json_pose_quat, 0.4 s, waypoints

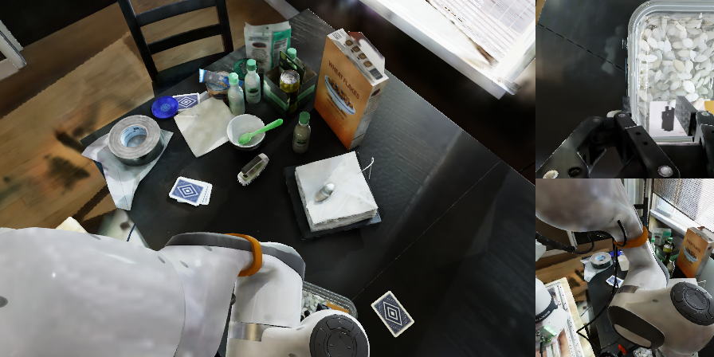R 291 -353 125, 2 0 -100, 94 35 2, 48. Camera 233 -298 901, 33 29 -90, 66 -75 -1
{"arm": {"position": [0.291, -0.353, 0.125], "rotation": [0.007, 0.571, 0.821, 0.008], "gripper": 0.048}}

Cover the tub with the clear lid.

{"arm": {"position": [0.285, -0.347, 0.195], "rotation": [0.003, 0.571, 0.821, 0.003], "gripper": 0.088}}
